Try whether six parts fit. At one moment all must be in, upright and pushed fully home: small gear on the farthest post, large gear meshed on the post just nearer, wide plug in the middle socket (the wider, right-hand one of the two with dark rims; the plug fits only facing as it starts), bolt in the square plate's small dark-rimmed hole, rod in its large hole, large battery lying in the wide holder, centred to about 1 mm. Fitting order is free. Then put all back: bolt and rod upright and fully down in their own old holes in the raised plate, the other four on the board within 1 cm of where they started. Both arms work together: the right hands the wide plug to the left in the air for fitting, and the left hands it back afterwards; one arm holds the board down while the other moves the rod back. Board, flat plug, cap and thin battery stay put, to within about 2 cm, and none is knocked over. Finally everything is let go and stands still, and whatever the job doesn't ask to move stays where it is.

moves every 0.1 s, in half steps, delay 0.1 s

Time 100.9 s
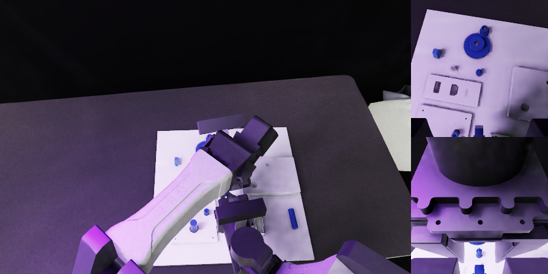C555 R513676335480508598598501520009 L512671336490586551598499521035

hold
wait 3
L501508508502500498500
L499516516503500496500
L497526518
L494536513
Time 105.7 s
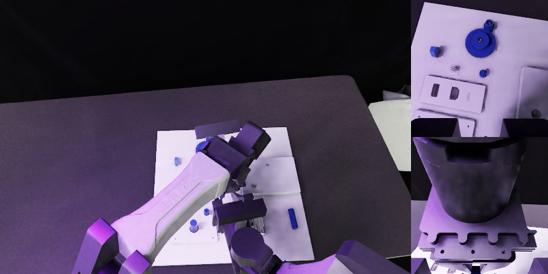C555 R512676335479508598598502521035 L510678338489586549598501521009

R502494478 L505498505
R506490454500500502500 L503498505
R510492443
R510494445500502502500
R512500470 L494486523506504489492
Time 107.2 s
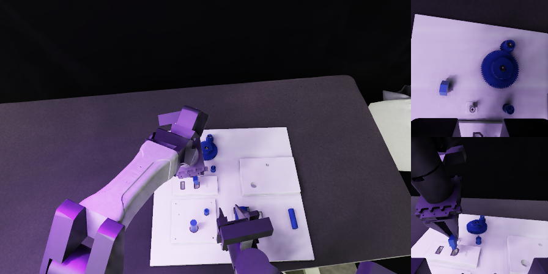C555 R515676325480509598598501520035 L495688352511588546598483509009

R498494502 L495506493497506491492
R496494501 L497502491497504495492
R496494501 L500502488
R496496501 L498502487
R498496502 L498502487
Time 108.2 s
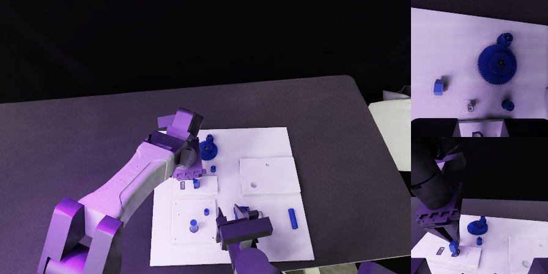C555 R514676326480508598598501520035 L495690351517588544598479506009

L498490500
L500490498
L500492498
L500496498
hold
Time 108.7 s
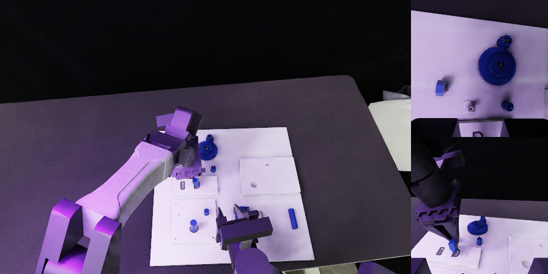C555 R514676326480508598598501520035 L495689351517588545597478506009

L498502498
hold
hold
hold
hold
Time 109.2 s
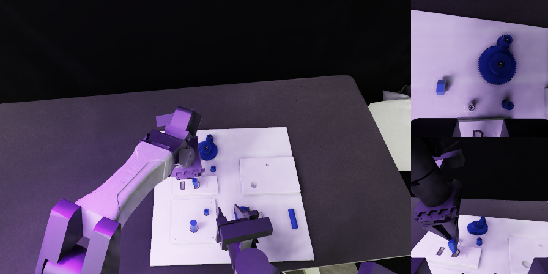C555 R514676326480508598598501520035 L495689351517588544597478506009

hold
L502506500
L504510501
L506512501
L506514501
L506514501
L506516503
L507512505
L507508507
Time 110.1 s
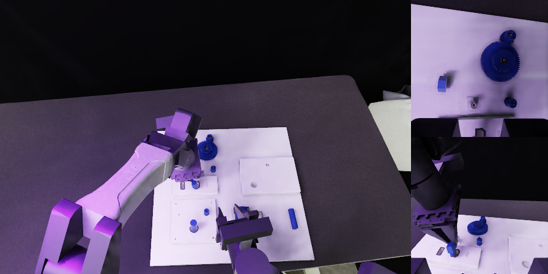C555 R514676326480508598598501520035 L494690350516589543598479506009

L508506510
L508506510
L508506510
L507508507
L505508505
L504510501
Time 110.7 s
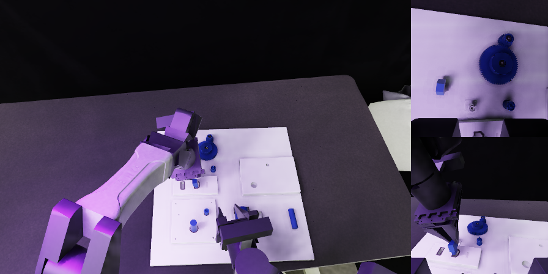C555 R514676326480508598598501520035 L495690351517588545597478506009

L500510498
L500510498
L498510498
L498510498
L498510498
L498508498
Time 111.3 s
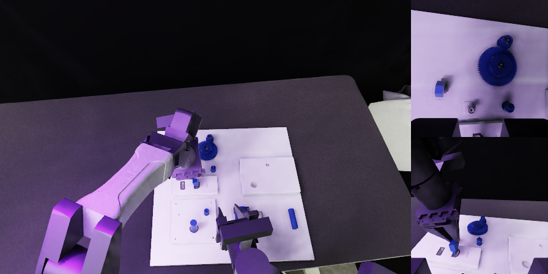C555 R514676326480508598598501520035 L495690352517588545597478506009

L500504498
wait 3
L496500499
L494500501
L494500501
L492500501
L491502503
L491504505
L493506507
L492506509
L492504509
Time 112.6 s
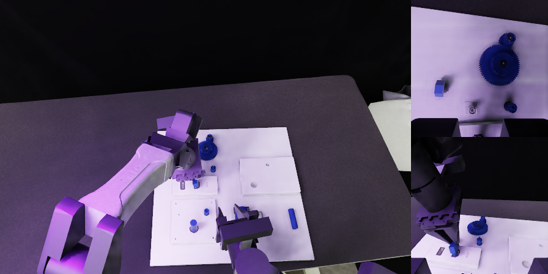C555 R514676326480508598598501520035 L495691351517588544597478506009

L492502509
L492504509
L492502509
L492502509
L493502507
L495502507
L495502505
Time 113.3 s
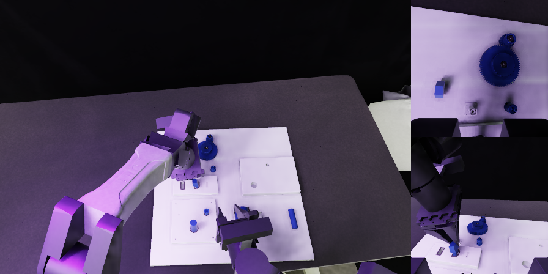C555 R514676326480508598598501520035 L495691352518588544597477506009

L495502503
hold
L496492501
L496492501
L496492501
L496492501
L496492501
L496494501
L498494500505498507492
L500494498508498514492
L503494496511498518492
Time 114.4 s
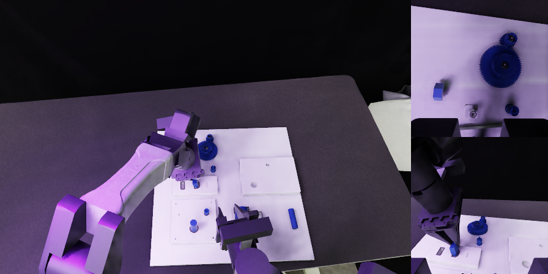C555 R514676326480508598598501520035 L495693352518588544597478505009

L505494497511500520492
L505494495511500520492
L507494493511502520492
L507496493511502518492
L507498493509502516492
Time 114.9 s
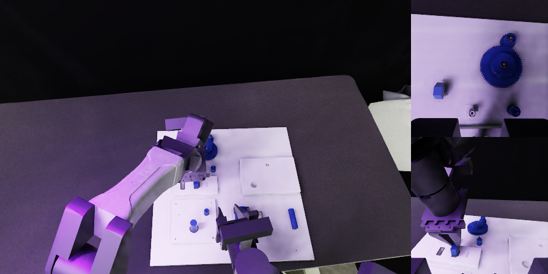C555 R514676326480508598598501520035 L495693352506587549599490505009

L507500493508502514492
L507504493506502509492
L507506493503502507492
L507508493503502505492
L507506495
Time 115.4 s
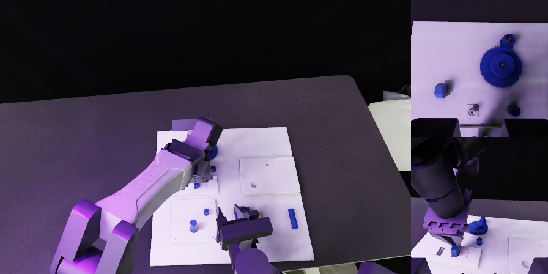C555 R514676326480508598598501520035 L495692352499585552600498505009

L505504495
L505504495
L505506495
L507506495
L507506495
L505506495
L505504495
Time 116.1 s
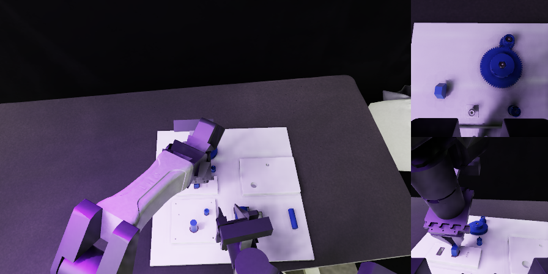C555 R514676326480508598598501520035 L495693352498585553600500504008

L505502495
L505498495
L505498495
L503498496
L503498496
L503498496
L503498496
L503498496
L503498496
L503498496
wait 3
L500494498498500500527
L500490500500500500527
L500490500500500500524
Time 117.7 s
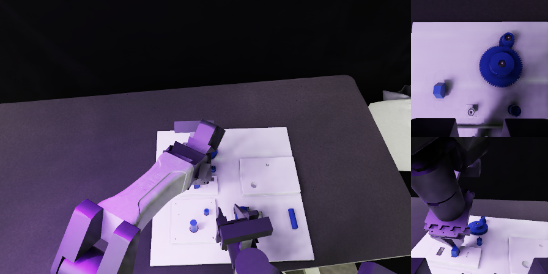C555 R514676326480508598598501520035 L495693351498585553600500504021

L503488505
L504460503507500497500
L504434499509500495500
L494438487505500495500
L484454477
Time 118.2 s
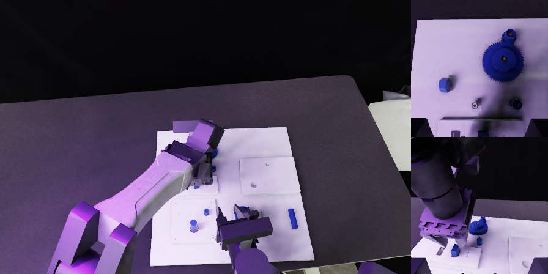C555 R514676326480508598598501520035 L494690350498585552600501504035

L479486470498500498500
L476516465492500501500
L487520483494500501500
L492512497
L497500508
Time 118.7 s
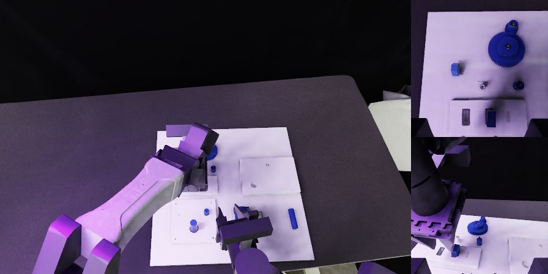C555 R514676326480508598598501520035 L491687343498586550600500503035

L498496510
L496496509
L496496509
L498496510
L501496508
L503496507
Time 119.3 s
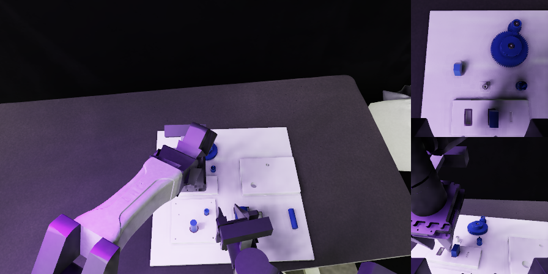C555 R514676326480508598598501520035 L491687343498586550600500504035

L503498505
L503498505
hold
hold
hold
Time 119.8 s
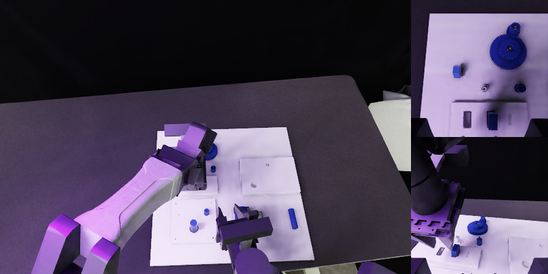C555 R514676326480508598598501520035 L491687344499586551600499504035

L511498516502500498500
L521496532505500497500
L527502541
L529518544
L520548524493502503500
L511566506488502508500
L506560499489502506500
